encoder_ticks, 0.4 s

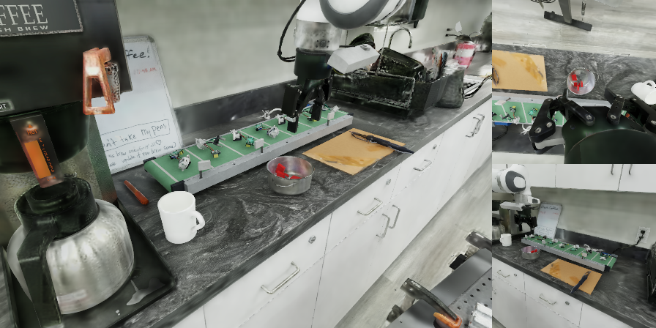R joints 1 -2 20 -127 1 129 5, 500 197 177, 5 0 -100, -26 97 -1, 88. Camera 46 625 425, 75 -45 -49, -52 -86 -1
2063,2028,2278,607,2054,3514,2101,88

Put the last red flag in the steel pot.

2061,1997,2278,563,2074,3551,2082,88
